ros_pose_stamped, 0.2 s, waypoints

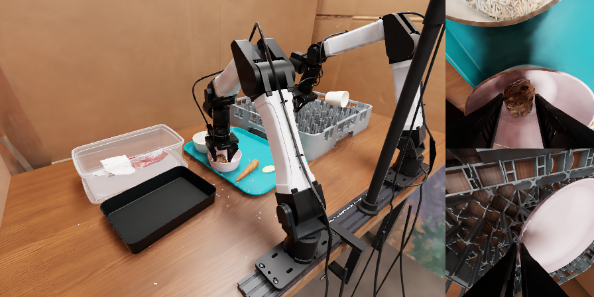R 426 -229 121, 27 -6 -96, 95 -13 28, 3. L 398 178 28, -1 0 -100, -28 -96 1, 50. Camera -173 564 475, 72 -49 -50, -57 -82 -1
right_pose: {position: {x: 0.4263, y: -0.2288, z: 0.1207}, orientation: {x: 0.746, y: 0.650, z: 0.083, w: 0.115}}
right_gripper: {position: 0.0034}
left_pose: {position: {x: 0.3984, y: 0.1781, z: 0.0281}, orientation: {x: 0.990, y: -0.143, z: -0.003, w: 0.003}}
left_gripper: {position: 0.0496}

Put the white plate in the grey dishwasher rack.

right_pose: {position: {x: 0.4238, y: -0.2291, z: 0.1198}, orientation: {x: 0.746, y: 0.652, z: 0.074, w: 0.112}}
right_gripper: {position: 0.0000}
left_pose: {position: {x: 0.3976, y: 0.1788, z: 0.0249}, orientation: {x: 0.990, y: -0.143, z: -0.006, w: 0.003}}
left_gripper: {position: 0.0506}
